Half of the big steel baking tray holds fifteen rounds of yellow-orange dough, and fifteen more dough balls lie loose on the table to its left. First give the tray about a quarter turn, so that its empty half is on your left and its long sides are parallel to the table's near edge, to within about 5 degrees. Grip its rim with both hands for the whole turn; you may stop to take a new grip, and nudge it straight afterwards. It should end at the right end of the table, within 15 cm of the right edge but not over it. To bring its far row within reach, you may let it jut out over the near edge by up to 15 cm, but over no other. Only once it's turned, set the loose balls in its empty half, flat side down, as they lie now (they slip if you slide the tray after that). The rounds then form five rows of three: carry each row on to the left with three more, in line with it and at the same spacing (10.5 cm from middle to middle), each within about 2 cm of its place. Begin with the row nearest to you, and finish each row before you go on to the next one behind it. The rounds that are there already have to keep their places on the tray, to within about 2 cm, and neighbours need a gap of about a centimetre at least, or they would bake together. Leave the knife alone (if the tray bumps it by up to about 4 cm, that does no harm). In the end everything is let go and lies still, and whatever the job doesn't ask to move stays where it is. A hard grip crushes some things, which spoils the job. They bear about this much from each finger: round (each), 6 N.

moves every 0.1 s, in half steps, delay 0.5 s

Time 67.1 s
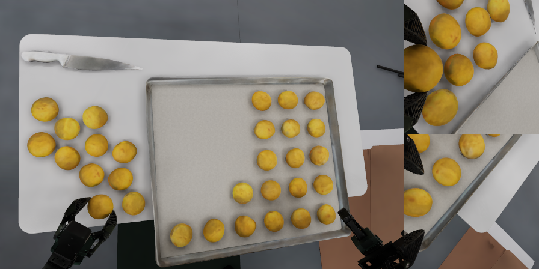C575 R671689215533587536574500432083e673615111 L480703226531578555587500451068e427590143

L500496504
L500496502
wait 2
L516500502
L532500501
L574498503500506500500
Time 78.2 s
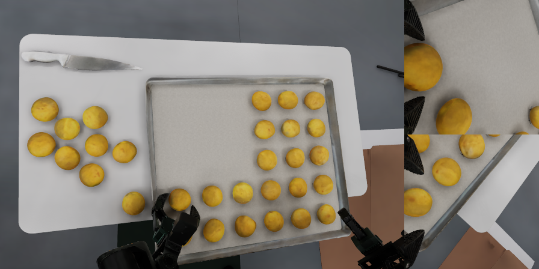C575 R671689215533587536574500432083e673615111 L538715228529577558589500455083e446624168

hold
hold
hold
L500478500
L500458500
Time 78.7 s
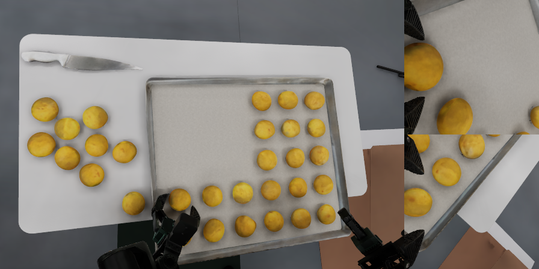C575 R671689215533587536574500432083e673615111 L538715228528577558589500455084e446624168

L471430513502494498500
L440416522502488498500
L398448537502478500500
L375482544502474500500
L358504541500470502500
L356506541502470502500
L358506541502470502500e478468458
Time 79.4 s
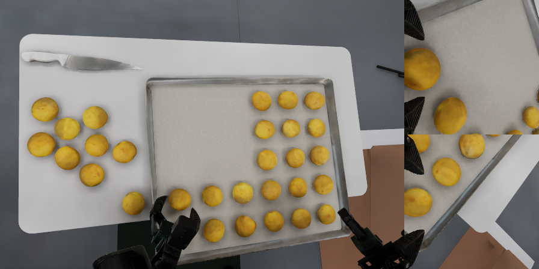C575 R671689215533587536574500432083e673615111 L532705228526577558591499459084e442618166

L356508539500470502500e481472462
L360506539500470500500
L360506539500470502500
L393502530502478502500
L429498523502486502500
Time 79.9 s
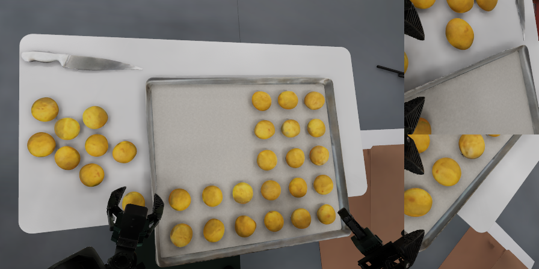C575 R671689215533587536574500432083e673615111 L503703238513577563598499480084e433607157

L467500511500494500500
L487496507
L496496504
L498496504
L498496502
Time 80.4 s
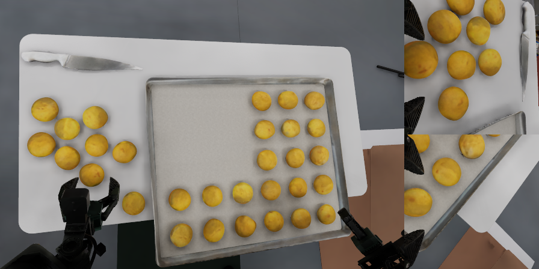C575 R671689215533587536574500432083e673615111 L472705246499577564600500503084e430601152

L498496502
hold
hold
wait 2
L500514502
L497526506
